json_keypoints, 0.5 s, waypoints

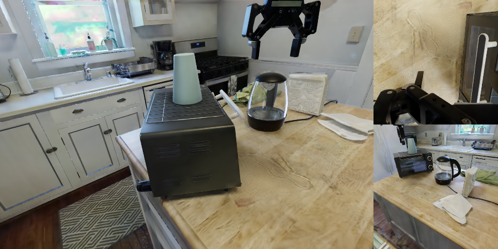R 532 45 322, 2 2 -100, 55 84 3, 88. Camera 311 465 389, 72 -52 -45, -62 -78 -8
{"arm": {"points": [528.9, 42.3, 441.9, 502.1, 0.2, 320.3, 560.9, 90.2, 323.7]}}

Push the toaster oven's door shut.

{"arm": {"points": [519.5, 38.7, 437.3, 492.0, -2.6, 315.5, 551.0, 87.4, 319.2]}}
